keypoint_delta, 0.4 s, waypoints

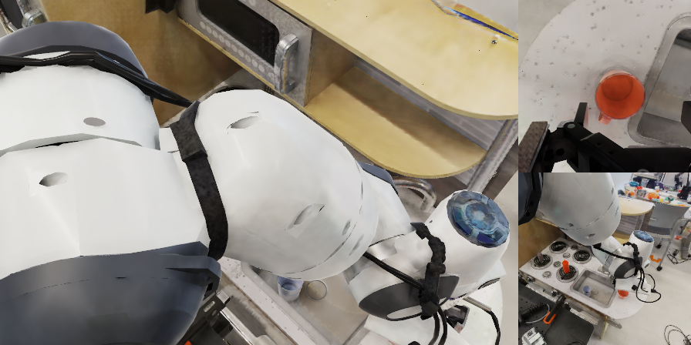R 225 820 271, -2 100 0, -89 -2 45, 87. Camera 898, 0 83 56, 100 0 0

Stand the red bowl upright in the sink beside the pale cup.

R505531500509498498501501503
